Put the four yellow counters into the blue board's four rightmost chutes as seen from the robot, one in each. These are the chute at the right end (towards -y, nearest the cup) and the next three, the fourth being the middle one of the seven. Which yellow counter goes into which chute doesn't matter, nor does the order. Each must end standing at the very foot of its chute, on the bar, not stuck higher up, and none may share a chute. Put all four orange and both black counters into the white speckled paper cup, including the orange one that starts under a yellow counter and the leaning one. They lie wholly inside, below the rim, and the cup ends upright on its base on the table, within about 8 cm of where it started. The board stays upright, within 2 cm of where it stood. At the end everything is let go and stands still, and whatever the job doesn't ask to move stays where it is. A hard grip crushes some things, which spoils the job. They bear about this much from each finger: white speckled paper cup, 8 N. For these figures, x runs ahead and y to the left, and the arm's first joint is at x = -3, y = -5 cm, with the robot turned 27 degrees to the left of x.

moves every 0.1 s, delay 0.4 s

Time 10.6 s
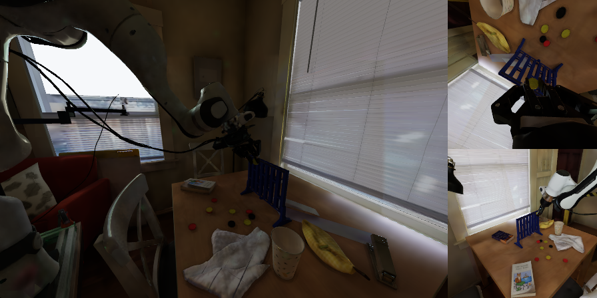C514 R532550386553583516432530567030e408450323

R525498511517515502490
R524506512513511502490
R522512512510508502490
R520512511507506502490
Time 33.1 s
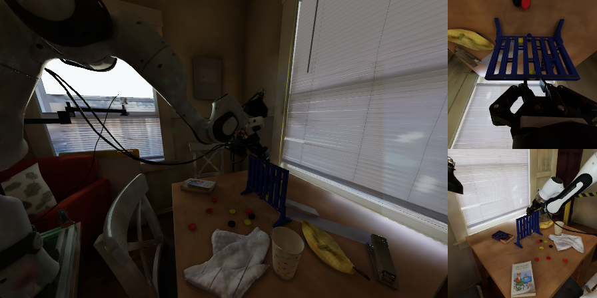C514 R545554400558577527458499591043e419460332

R462485484491494506500
R456492482485490508500
R454498481482487509500
R457507481480485510500
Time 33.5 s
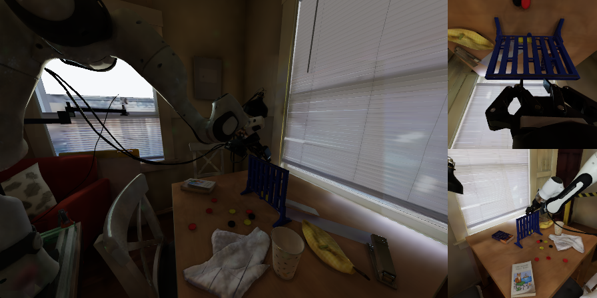C514 R545553400558577527458500591056e418459331

R461514482480484510500
R466518484480484510500
R469521486480484510500
R473521488480484509500
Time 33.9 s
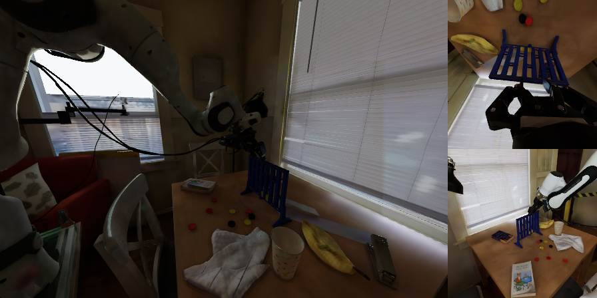C514 R535552397549585519449509586056e413455329

R477520490480483509500
R480521492480483509500
R483524495480484510500
R485526497480484510500
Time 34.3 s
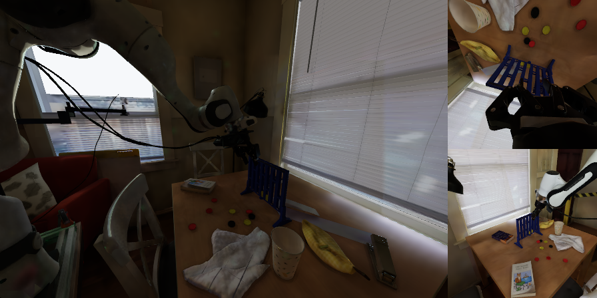C514 R526559393537593508436519574056e412454329

R487528499480484510500
R488528499480483510500
R489528499480483510500
R490528499480484510500
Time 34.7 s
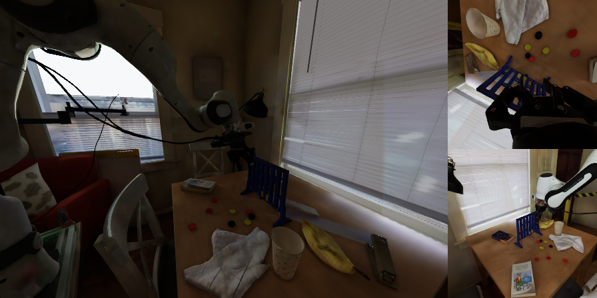C514 R519565390527596493424526559056e413455331

R491528500480484510500
R491528500480484510500
R492528501480484510500
R492528501480484510500
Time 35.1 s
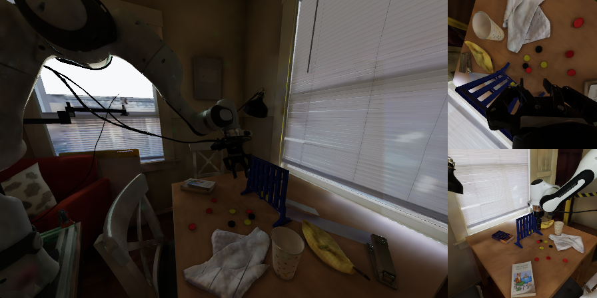C514 R515574388520595477413528542056e417461336

R493528501480483510500
R494528501480483510500
R495528501480484510500
R495529501479484511500
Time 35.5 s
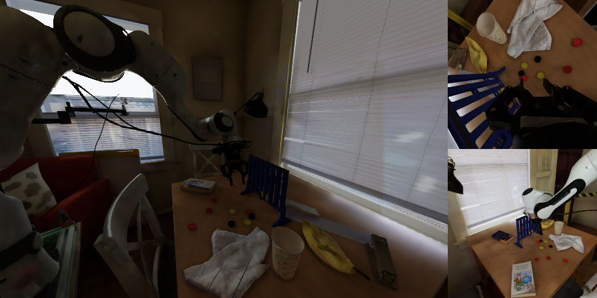C514 R511582387515591460406525523056e420468343

R496529501479484511500
R498529501479484511500
R499530502480484510500
R501532502483486509500
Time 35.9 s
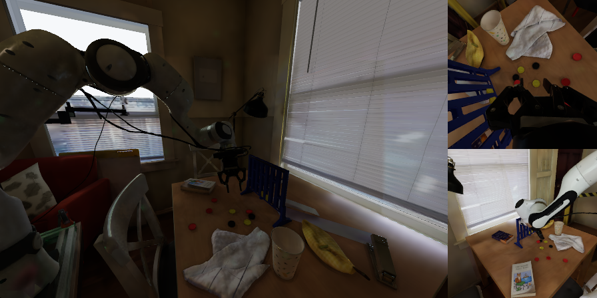C514 R508590387513583446402520506056e423476349

R502531502486489507500
R503528502489491505500
R504523502491493504500
R504515502494494503500
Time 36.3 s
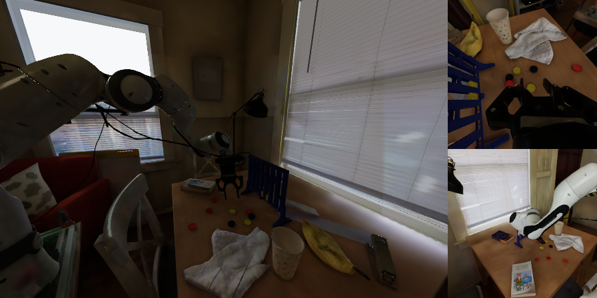C514 R505600386514571431401507487056e425489357

R504511503496496502500
R504508502497497502500
R504507502498497501500
R503508502498498501500
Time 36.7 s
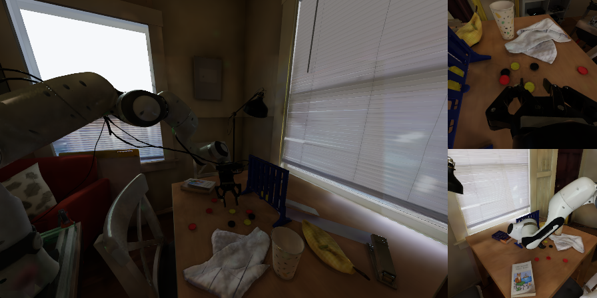C514 R505609386516566426402502481056e426498361

R502507502498498501500
R502507502
R502508502
R502505502
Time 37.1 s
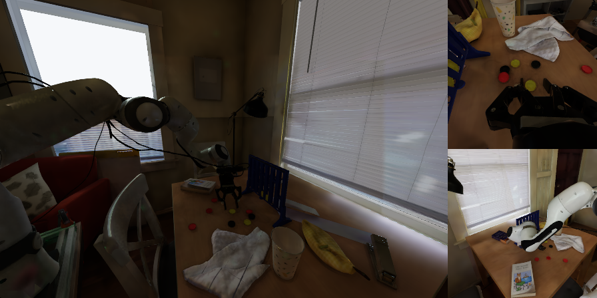C514 R505611386516565426402501480056e426502362

R502503502
R502500502
R501499502
hold
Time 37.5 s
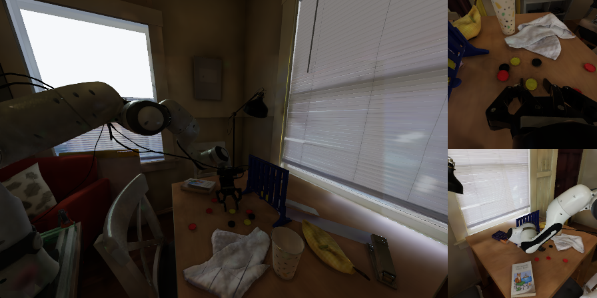C514 R505614386516565425402501480056e427504363

hold
hold
hold
hold
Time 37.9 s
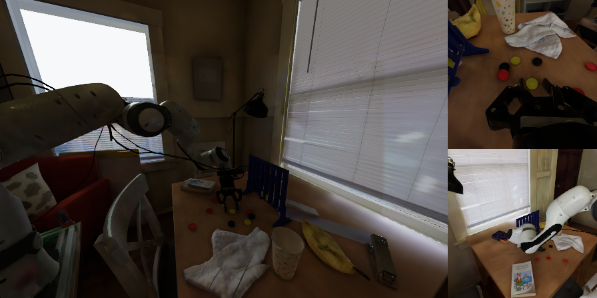C514 R506615386516565425402501480056e427505363

hold
hold
hold
hold
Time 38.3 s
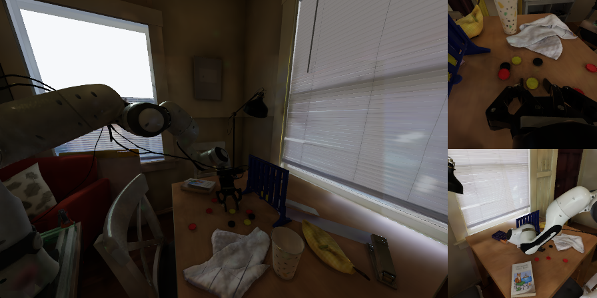C514 R506614387517564425402500478056e426505363

hold
R499501500501500500460
R499500500501500500460
R499500500501500500460
R499500500501500500460
R498498499501500500467
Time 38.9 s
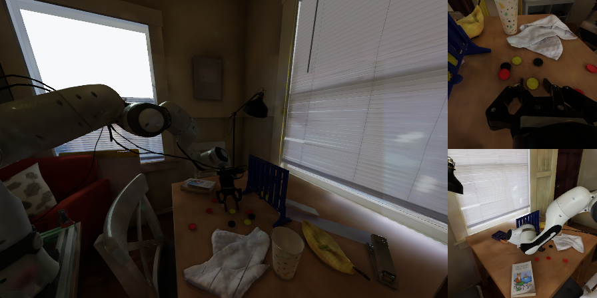C514 R506614386517563425402500478053e426505364

R498495499501500500470
R499482499502501500470
R499469498502501500470
R500456496508506497490
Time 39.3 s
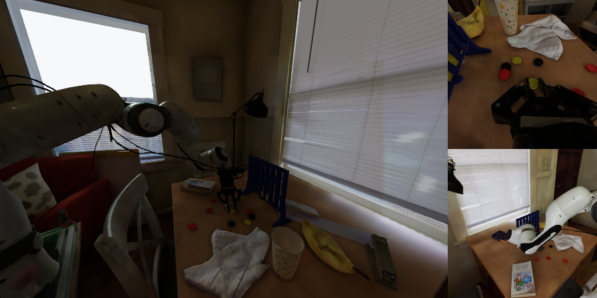C514 R506614387517563425402500478030e426505363

R500447493514510494490
R500447490518513492490
R500450488521514490490
R498456487522515489490
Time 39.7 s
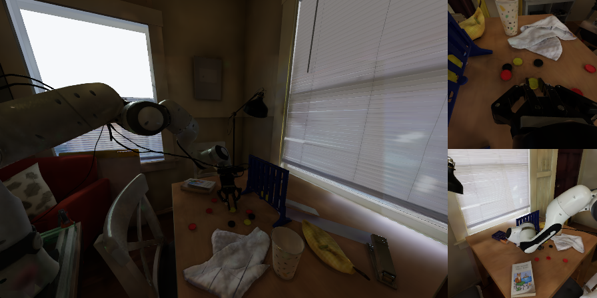C514 R507611387517565426402501479030e426503363

R496461487522515489490
R495463488522515489490
R495464490522515489490
R497464491522515489490
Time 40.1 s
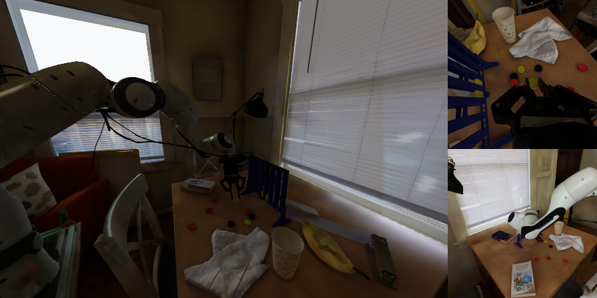C514 R511595387514576437401513494030e425487355

R498464492522515490490
R500464492522515490490
R501464493522515489490
R503465493522515489490
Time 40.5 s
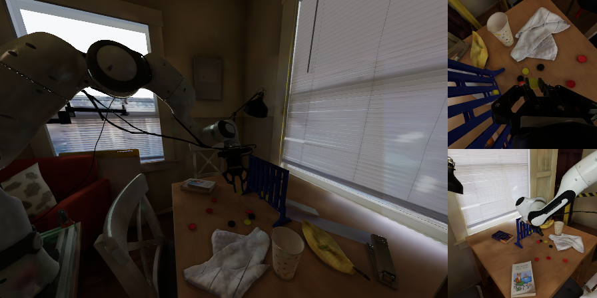C514 R514584384514587453403523513030e423473346

R503466494522515489490
R504467494522515489490
R506467495522515489490
R507468495522515490490
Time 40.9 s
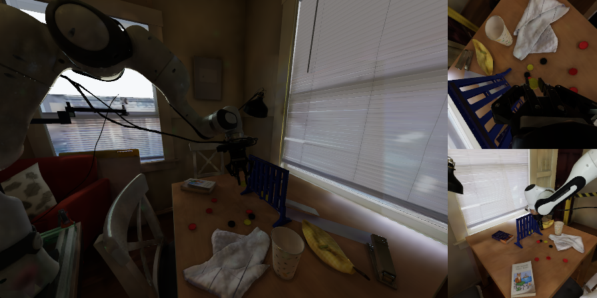C514 R519574383518594470410528532030e419463338

R509468495522515490490
R511469496522515490490
R512470497521515490490
R513471498521515490490
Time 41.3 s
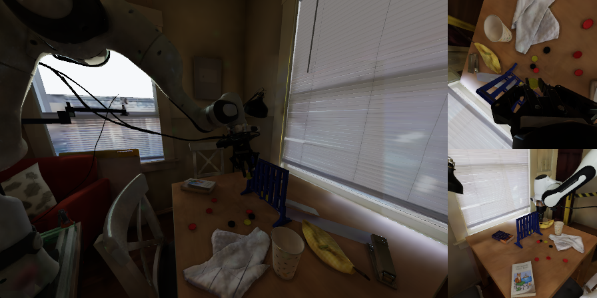C514 R524564382525596488419528552030e415456331

R514472499521515490490
R516474499521515490490
R518475500521515490490
R520478501521515490490
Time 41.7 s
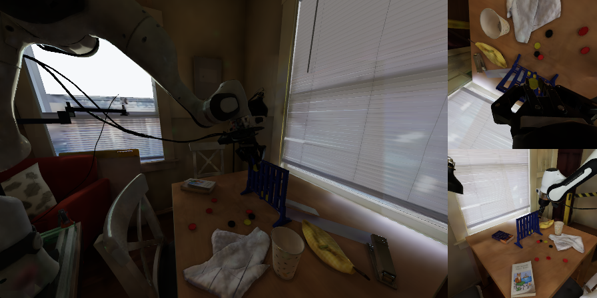C514 R532555382534594505431522569030e412453326

R522480502521515490490
R522491505517512492490
R520502507513509494490
R518510509510506496490
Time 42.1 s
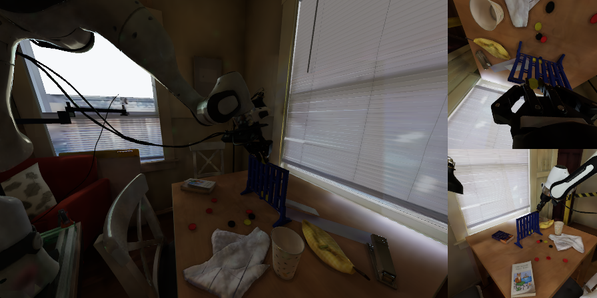C514 R540547381546587518445512582030e412452323

R517512510508505497490
R517509510507504497490
R516506509505503497490
R511503509504501498490
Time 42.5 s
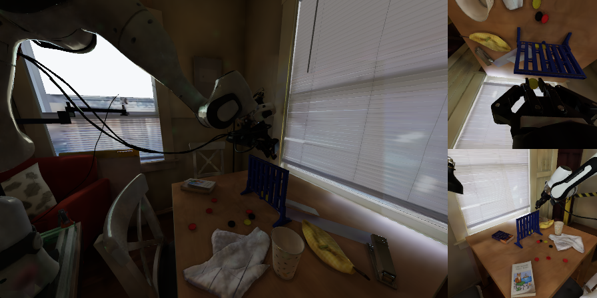C514 R546545381554580524455503589030e414453323

R508503508503501498490
R506505508503500499490
R505507508
R505508508
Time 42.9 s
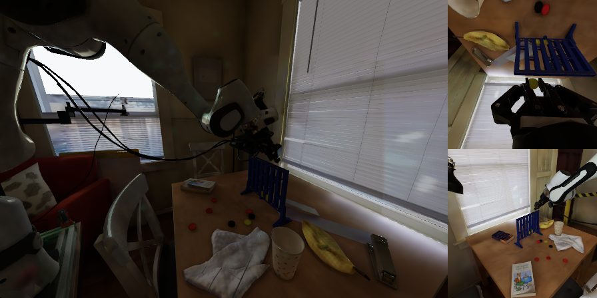C514 R550548382557578526458501591030e417456324

R504506507
R503503507
R502501506
R502499506
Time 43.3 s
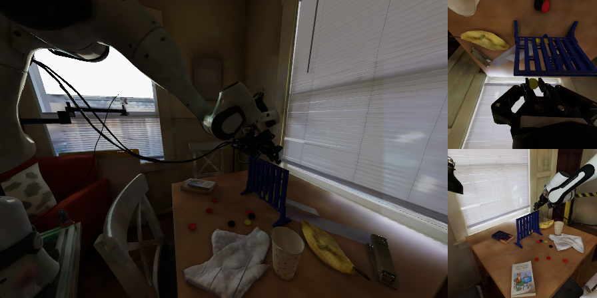C514 R551550382557578526459499591030e419457325

R502499506
R502499505
R501500503
hold
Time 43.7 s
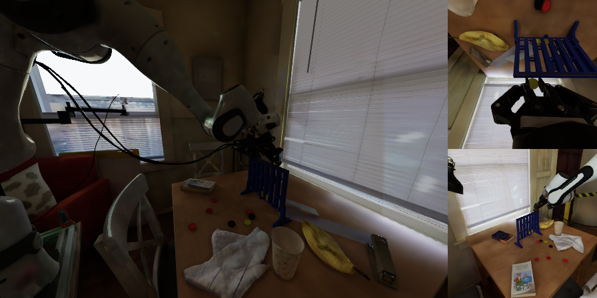C514 R552551383557578527459499591030e420458325

hold
hold
hold
hold
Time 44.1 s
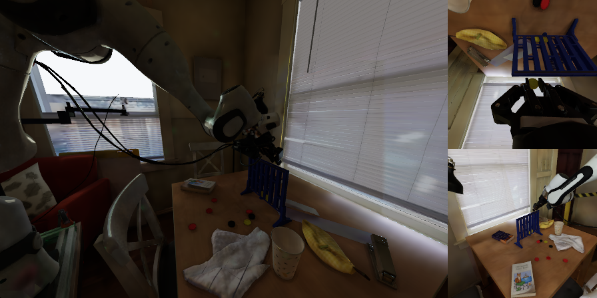C514 R552551384557577528458498591030e420458325

R499503500
R499506500
R499509500
R499510500
R499508500
R499505500
R499502500
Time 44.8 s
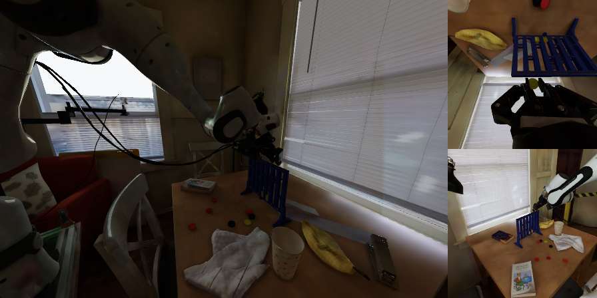C514 R552551384557577528458498591030e421459325

hold
hold
hold
R499500500499500500526
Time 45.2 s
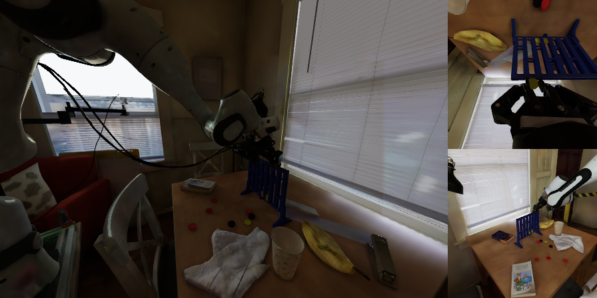C514 R552554384557577528458498591030e422459325

R499500499499500500526
R499500499499500500526
R499500499500500500518
R492494496499500500508
R486488492
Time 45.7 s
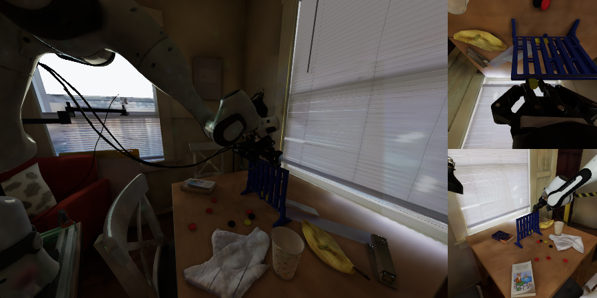C514 R552554384557577528458498591034e422459325

R473486487495497502500
R461486481491494504500
R454492478485490507500
R452498476481488509500
